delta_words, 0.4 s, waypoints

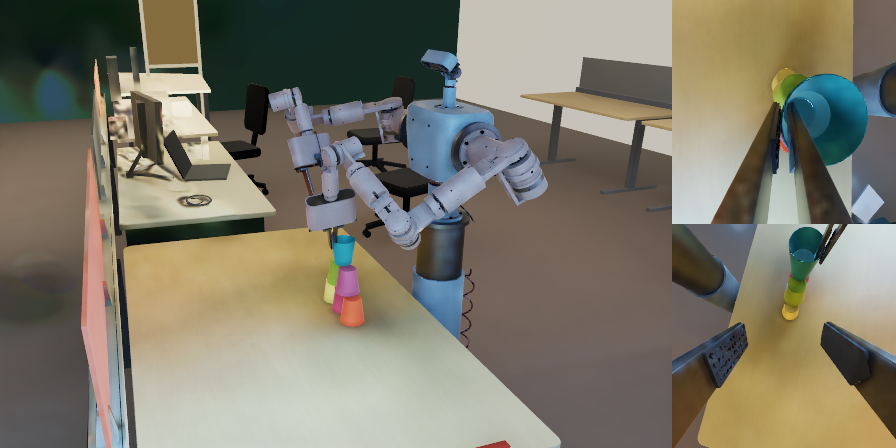R -48 585 1938, 25 90 -35, -82 1 -58, 74. L -10 700 1743, 3 93 36, 95 -14 28, 5. Camera 932, 0 34 94, 100 0 0

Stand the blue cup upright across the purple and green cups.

R right 0 close 2 L right 0 tipaway 0 open 29
